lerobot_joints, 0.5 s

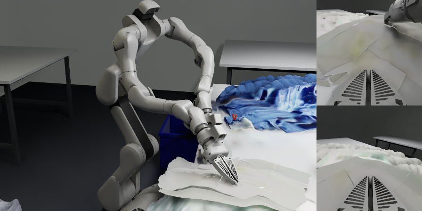R joints -27 -19 6 -73 18 -33 -22, 764 -568 155, 76 -51 -40, -51 -85 11, 9. L joints -18 -6 111 -58 -103 2 24, 608 -317 71, 56 -58 -59, -64 -76 13, 9. Base. Camera 1153 -1718 878, -50 80 -34, 85 53 0
{"right_j1.pos": -26.9, "right_j2.pos": -18.7, "right_j3.pos": 6.1, "right_j4.pos": -73.1, "right_j5.pos": 17.6, "right_j6.pos": -32.9, "right_j7.pos": -22.4, "right_grip.pos": 7, "left_j1.pos": -17.7, "left_j2.pos": -6.5, "left_j3.pos": 111.4, "left_j4.pos": -58.1, "left_j5.pos": -103.1, "left_j6.pos": 2.4, "left_j7.pos": 23.6, "left_grip.pos": 7, "forward.pos": 0.0, "left.pos": 0.0, "turn_left.pos": 0.0}

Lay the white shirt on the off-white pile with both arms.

{"right_j1.pos": -26.9, "right_j2.pos": -19.0, "right_j3.pos": 5.1, "right_j4.pos": -71.2, "right_j5.pos": 16.5, "right_j6.pos": -30.0, "right_j7.pos": -21.8, "right_grip.pos": 0, "left_j1.pos": -16.5, "left_j2.pos": -6.1, "left_j3.pos": 110.4, "left_j4.pos": -57.6, "left_j5.pos": -101.5, "left_j6.pos": 2.3, "left_j7.pos": 23.0, "left_grip.pos": 0, "forward.pos": 0.0, "left.pos": 0.0, "turn_left.pos": 0.0}
